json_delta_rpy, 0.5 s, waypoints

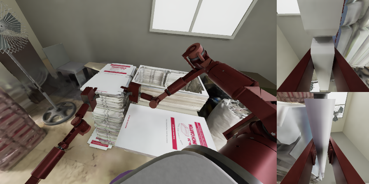R 693 -214 190, 80 60 -1, 5 -5 100, 16. L 758 -12 193, 88 -47 -6, -4 5 -100, 16. Base. Head -28 40. Camera 91 -24 693, 66 -38 -65, -46 -89 5

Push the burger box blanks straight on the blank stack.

{"right": {"position": {"x": 34.1, "y": -28.1, "z": -14.6}, "rotation": {"roll": -1.2, "pitch": -0.3, "yaw": -0.3}, "grip": 0.13}, "left": {"position": {"x": 33.3, "y": -27.5, "z": -17.2}, "rotation": {"roll": -1.6, "pitch": 0.0, "yaw": 0.0}, "grip": 0.13}}
